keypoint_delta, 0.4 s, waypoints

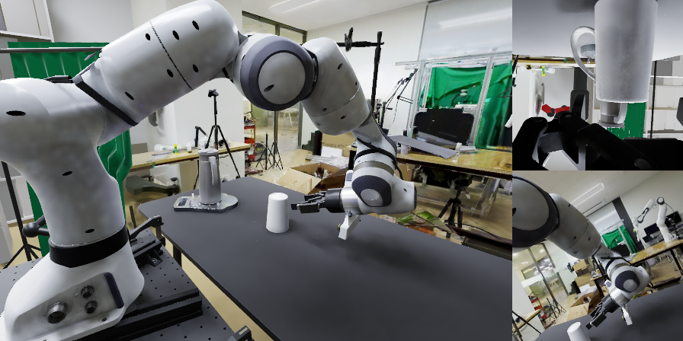R 145 333 773, -74 31 60, -63 1 -78, 84. Camera 456, 0 27 96, 100 0 0

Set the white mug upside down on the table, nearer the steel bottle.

R498494499501503503496500496
